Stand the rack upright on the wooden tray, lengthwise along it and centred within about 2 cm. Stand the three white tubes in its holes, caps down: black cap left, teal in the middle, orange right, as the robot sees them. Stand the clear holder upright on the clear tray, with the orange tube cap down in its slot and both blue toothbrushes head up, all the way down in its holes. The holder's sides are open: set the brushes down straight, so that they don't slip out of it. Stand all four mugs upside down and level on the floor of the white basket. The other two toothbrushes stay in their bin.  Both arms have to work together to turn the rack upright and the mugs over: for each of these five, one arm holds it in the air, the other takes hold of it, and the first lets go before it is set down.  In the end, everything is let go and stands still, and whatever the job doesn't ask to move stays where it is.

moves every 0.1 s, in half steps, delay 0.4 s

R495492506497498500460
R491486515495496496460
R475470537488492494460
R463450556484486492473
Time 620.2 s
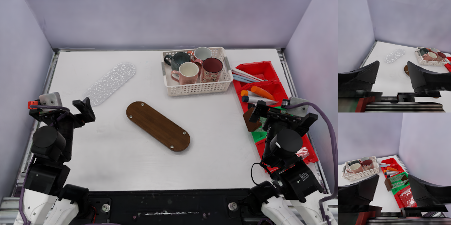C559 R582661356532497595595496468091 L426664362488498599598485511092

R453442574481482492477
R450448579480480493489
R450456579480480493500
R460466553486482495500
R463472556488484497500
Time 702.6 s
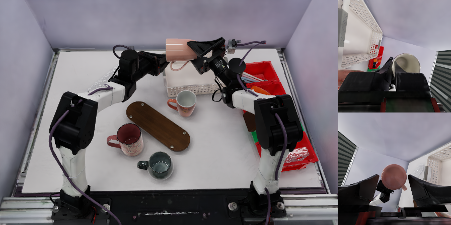C559 R517668422442483579510596527091 L503681425562516577494403525010

R501498502501500502460
R502498499501500502460
R502498499501500502460
R500498500501500502460
hold
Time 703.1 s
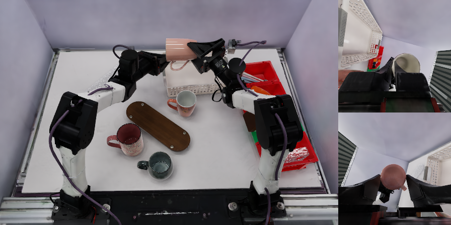C559 R517668422442484580510596527077 L503680425562516577494403525010

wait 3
L502502499499500498527
L502502499499500498527
L500502500498500501525
R502490496 L498516497494500502500
R502488496 L498518497494500502500
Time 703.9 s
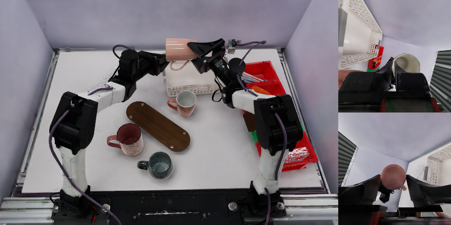C559 R517669422442483580510596527077 L503680425562516577494403525011

R502488496 L499518496494500502500
R502488496 L499518496494500502500
R502488496 L499518496494500502500
R502490496 L498518497494500502500
R503490498 L498516497494500502500
R505490496 L495516496494500502500
R515490496 L485516491494500502500
R523490497 L474514490
R538488496 L465512484
R545484496 L455496484
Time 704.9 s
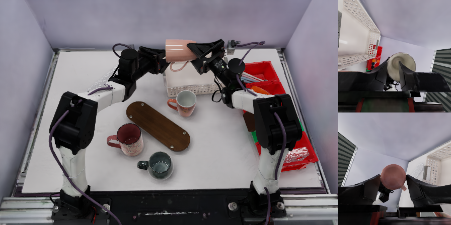C559 R517670422441484579510596526077 L503678425562514577493403523036

R548482506505506496490 L461480485504502502500
R539478515507508492490 L475472487509502505500
R524480535508514481490 L499478486512508516500
R518486557506520472490 L516494485514510527500
R514486577508526461490 L528506484516514541500
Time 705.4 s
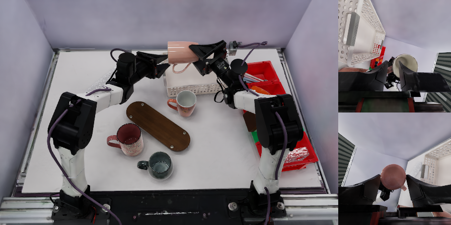C559 R520671422440486579511596525077 L499684424562519577494404529036

R520492591506532455490 L536506485521516547500
R521514593501534449490 L543500484526518553500
R521542590493534445490 L542506483525518556500
R521562583488532441490 L535516483525518559500
R523568576485530438490 L529522485525518559500
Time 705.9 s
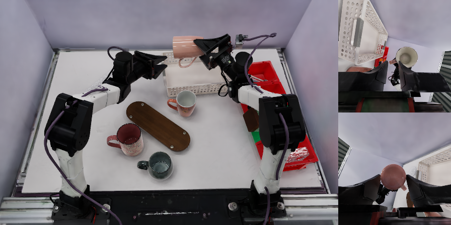C559 R525667430446489583526592529077 L499685422562523575507403524036

R527560565487526437490 L525524486525520559500
R530548558488524436490 L525524483524522560500
R532542548488522436490 L524526482522522559500
R533538543488520436490 L521532481521524560500
R534540534486516435490 L519538478521524560500
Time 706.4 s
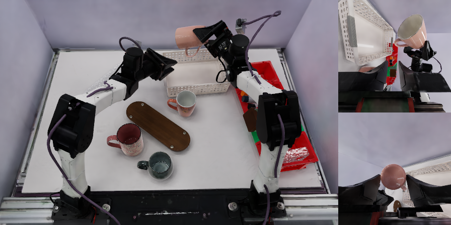C559 R528671444459505591557580521077 L507687418564532570537407508036

R536540528486514435490 L514540479521526560500
R540540520483512435490 L513542477520526558500
R540538512483510435490 L511542479518528559500
R540534507482508433490 L510540477518528559500
R541532501482506433490 L507540477520530558500
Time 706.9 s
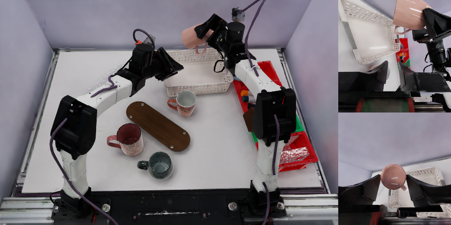C559 R533674451473520594582557511077 L512689413563541566562423489036

R540532497480504435490 L505540474518532557500
R542532493478504436490 L502540473518532557500
R536542495479502446490 L503534475518534557500
R531552494479502453490 L502530473518534557500
R520560497479500466490 L501528472517536555500
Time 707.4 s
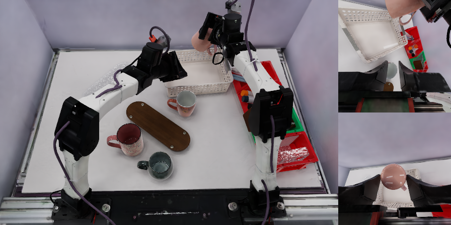C559 R540677452486534593596527505077 L514692408561551561578446468036

R513562500482500473490 L498528471517536555500
R505548504487500483490 L494532472516536553500
R505532504493500488490 L493534475515536552500
R502514503497502490490 L493540480509530544500
R502506503498502491490 L492542486505522536500
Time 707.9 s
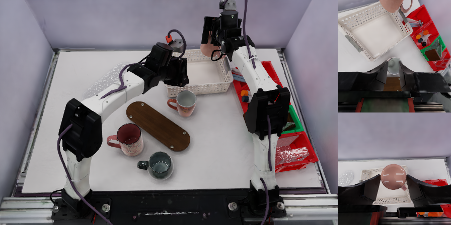C559 R545683451495546589600506503077 L515694402557560556580472447036

R502506503498502491490 L493544490502516529500
R501506504498500491490 L495538494500512523500
R501506504498500491490 L498536497498510517500
R501506504500500493490 L499534498497506515500
R502506503 L500532500497504512500
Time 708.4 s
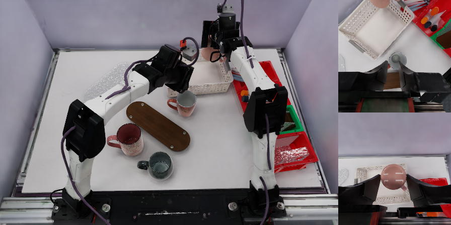C559 R545687451496548587600504503077 L514697399553567551575491434036

R503506500 L500524500497504510500
R503502500 L503518500499504508500
L503514500499504506500
L503512500499504506500
L503514500499502506500
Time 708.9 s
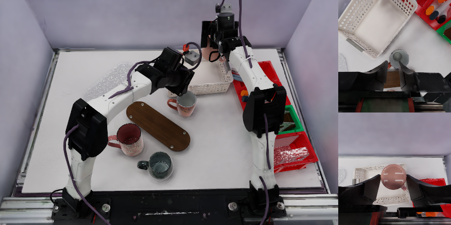C559 R545687452497549587600500503077 L513701398550571549573495432036

L503514500499502506500
L501512502
L502510499
hold
hold
hold
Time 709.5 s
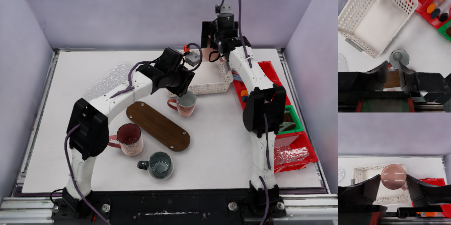C559 R546688452498549587600500503077 L513702398550572548572496431036

hold
R500500500 L500500503500500500490
R500502500498502501490 L498502504500500500490
R500504500 L497512510500500503492
R500506497 L495522516
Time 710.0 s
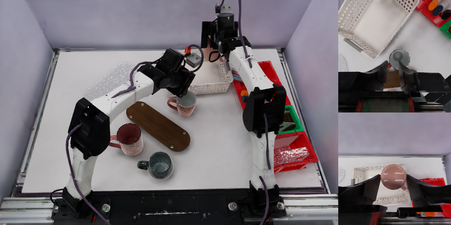C559 R546687452498549587600500503077 L513703398549573548572497431036

R500510497 L495538519496498505500
R500514497496502501490 L492548519495498506500
R500522497494502499490 L494550515493498508500
R499530498493502500490 L493550513494498505500
R500540500492502499490 L493538510494498505500
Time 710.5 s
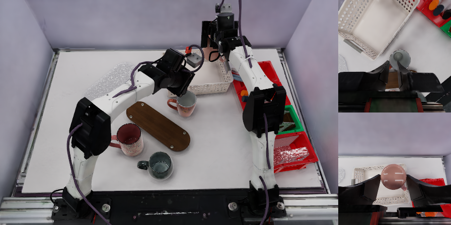C559 R546687452498549587600500503077 L514704399548574547572498430026

R498546501489502499490 L490536507495498504500
R500554503489502499490 L490522507
R498558504489502499490 L490510507
R500564503489502499490 L490506507
R498566504489502499490 L490506507
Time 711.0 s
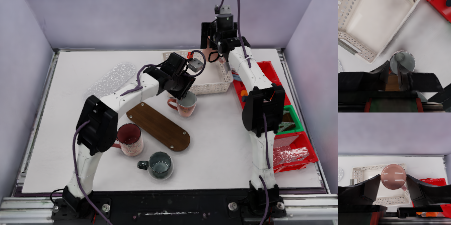C559 R545691452498551586600499503077 L514714400544578544572499430026

R498566504489502499490 L490506507
R499562506489502499490 L490506507
R498546504492502499490 L494506505
R498532504 L497504500
R498524501496502501490 L502502499
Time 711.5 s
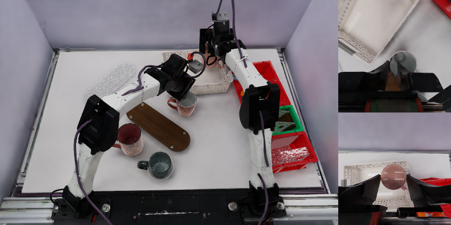C559 R545700453499556583600498503077 L514714400544578544572499431026

R498520501
R498522501496502501490 L502500499
R498524501
R498524501
R500520500496502501490
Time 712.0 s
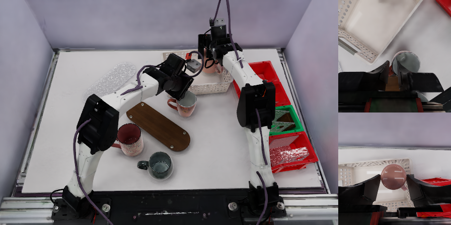C559 R545709454499560580600497503077 L512715401544578545573499431026

R500516500
R499516498
R500514497
R500510497
R500510497
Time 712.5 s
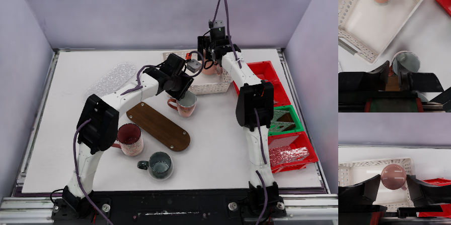C559 R545712455500561579600497503077 L512715401544578545573499431026

R500510497
R500510497
R500510497
R500508497
R500508497
R500506497
R500506497
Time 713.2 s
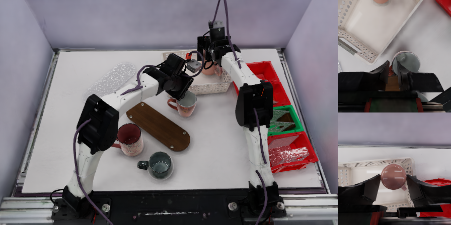C559 R545713455500561579600497503077 L512715401544578545573499431026

R502506496
R500506497
R500506497
R500506497
R500504497
R500504497
R500504497
R500504497
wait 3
R500500500499500498514 L500500500498500501473
